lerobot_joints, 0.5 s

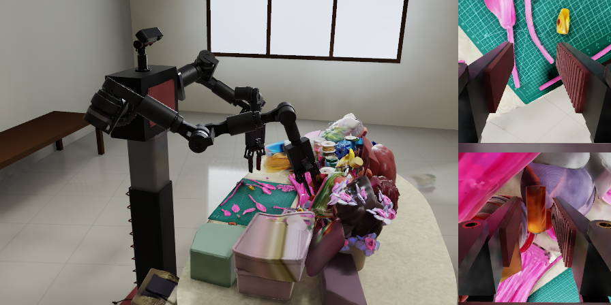R joints -26 93 105 -46 5 83 70, 698 -50 141, 32 18 -93, -72 -60 -36, 27. L joints 33 74 -46 -100 -60 109 -50, 380 206 92, 0 0 -100, -55 -83 0, 38. Camera 939 -1677 888, -32 88 -34, 94 34 0
{"right_j1.pos": -25.7, "right_j2.pos": 92.6, "right_j3.pos": 104.9, "right_j4.pos": -46.1, "right_j5.pos": 4.8, "right_j6.pos": 83.4, "right_j7.pos": 70.2, "right_grip.pos": 32, "left_j1.pos": 33.3, "left_j2.pos": 73.7, "left_j3.pos": -46.5, "left_j4.pos": -99.6, "left_j5.pos": -59.8, "left_j6.pos": 109.1, "left_j7.pos": -50.1, "left_grip.pos": 45}

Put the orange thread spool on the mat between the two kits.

{"right_j1.pos": -27.0, "right_j2.pos": 93.0, "right_j3.pos": 104.9, "right_j4.pos": -46.9, "right_j5.pos": 5.0, "right_j6.pos": 82.2, "right_j7.pos": 70.2, "right_grip.pos": 31, "left_j1.pos": 33.3, "left_j2.pos": 73.7, "left_j3.pos": -46.5, "left_j4.pos": -99.6, "left_j5.pos": -59.8, "left_j6.pos": 109.1, "left_j7.pos": -50.1, "left_grip.pos": 47}
